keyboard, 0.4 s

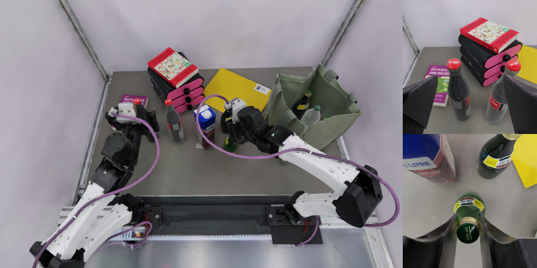R 98 788 448, -38 66 64, 85 -1 52, 27. L -230 633 453, 0 -6 100, 100 0 0, 85. Camera 959, -3 87 49, 100 4 0

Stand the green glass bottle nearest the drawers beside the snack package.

R> a1 f12 w1 x27
